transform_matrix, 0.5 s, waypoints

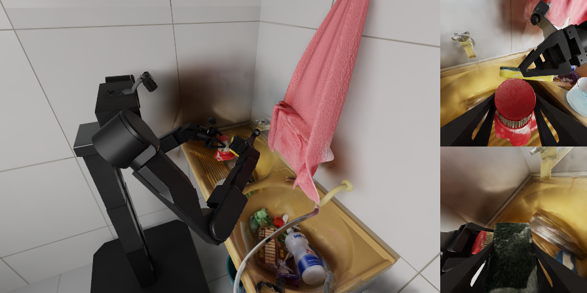R 449 16 132, 16 91 -38, 68 -38 -62, 59. L 397 65 131, 81 -48 -32, -50 -86 3, 57. Camera 53 -731 702, 31 76 -56, 93 -38 0
right matrix: 0.713 0.684 0.156 0.449 0.166 -0.381 0.910 0.016 0.682 -0.622 -0.385 0.132; gripper: 0.059
left matrix: 0.293 -0.501 0.814 0.397 -0.133 -0.865 -0.485 0.065 0.947 0.033 -0.320 0.131; gripper: 0.057

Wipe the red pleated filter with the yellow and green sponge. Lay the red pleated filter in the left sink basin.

right matrix: 0.469 0.849 0.243 0.461 0.354 -0.433 0.829 -0.034 0.809 -0.303 -0.504 0.083; gripper: 0.046
left matrix: 0.550 -0.361 0.754 0.421 -0.139 -0.929 -0.343 0.071 0.824 0.084 -0.560 0.095; gripper: 0.046
